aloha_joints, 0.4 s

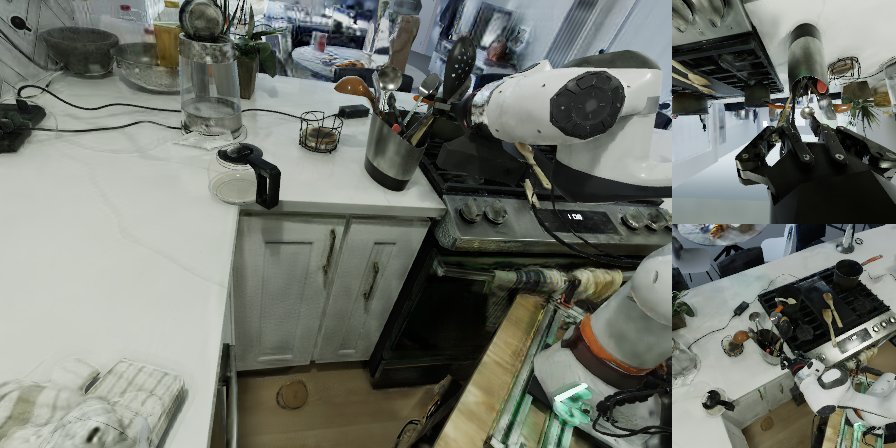R joints -20 -46 29 -159 -63 145 107, 459 -43 230, 62 -68 -39, 75 65 8, 36. Camera 223 631 439, 44 -65 -62, -74 -65 17
[-0.343, -0.804, 0.503, -2.777, -1.108, 2.535, 1.874, 0.43]

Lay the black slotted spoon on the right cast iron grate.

[-0.395, -0.771, 0.497, -2.766, -1.169, 2.588, 1.907, 0.43]
